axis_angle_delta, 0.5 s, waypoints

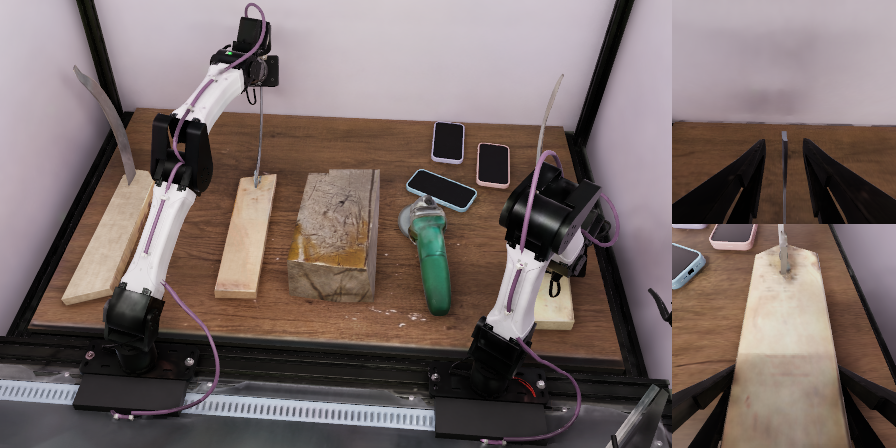R 313 -446 19, 72 -5 -70, -8 -100 -1, 84. L 674 180 193, 83 2 -56, 3 -100 2, 36. Camera -668 -92 1045, 71 5 -70, 8 -100 0

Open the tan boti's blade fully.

right position: 1.4 -0.5 5.5; rotation: -0.45 -0.88 0.15 6.5; gripper: 4.3
left position: 0.1 -0.1 -2.5; rotation: 0.24 0.95 -0.20 2.9; gripper: 0.0
